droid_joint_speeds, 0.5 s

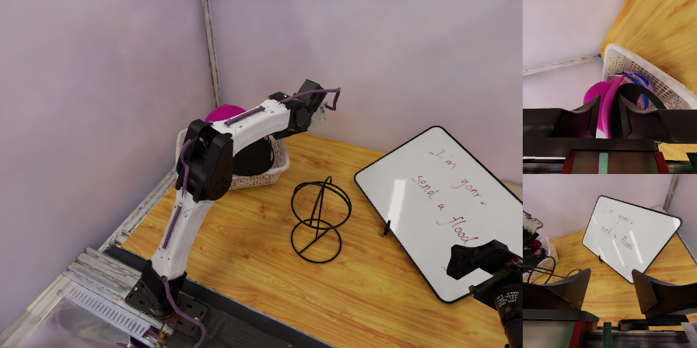R joints 6 28 30 -14 2 18, 262 -278 236, 98 6 -21, 0 -96 -29, 85. L joints -19 127 119 -43 -41 43, 545 258 195, 66 46 -60, -40 -46 -79, 34. Camera -121 -4 732, 62 28 -73, 41 -91 -1

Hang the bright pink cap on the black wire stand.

[0.00, 0.00, 0.00, 0.00, 0.00, 0.00, 0.00, 0.00, 0.00, 0.00, 0.00, 0.00, 0.00, 0.59]
